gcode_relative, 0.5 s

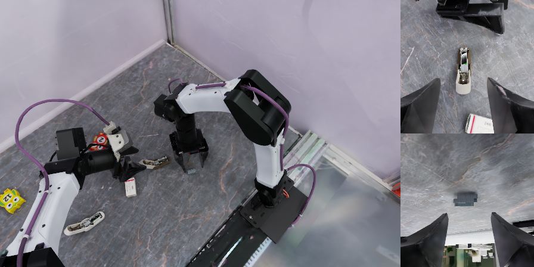R 238 -212 37, -24 13 -96, -52 -86 1, 55. L 345 -94 105, -28 -87 -41, -95 30 0, 58. Camera -1 8 805, 34 -36 -87, -72 -70 1

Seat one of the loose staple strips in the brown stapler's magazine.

T1 G91 G1 X0.7 Y-0.2 Z-13.1 A0.3 B0.2 C0.2 S55.1
T2 G91 G1 X0.0 Y-0.2 Z0.4 A0.0 B0.0 C0.0 S58.0
